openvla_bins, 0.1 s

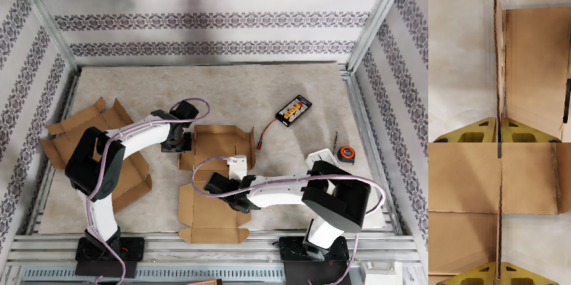R 76 123 1003, 5 -19 98, 100 -4 -6, 0. L -124 17 1054, -2 25 97, 100 2 1, 1. Camera 966, -2 -50 -87

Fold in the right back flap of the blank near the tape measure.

127 128 128 128 128 128 0 128 128 128 128 128 128 0
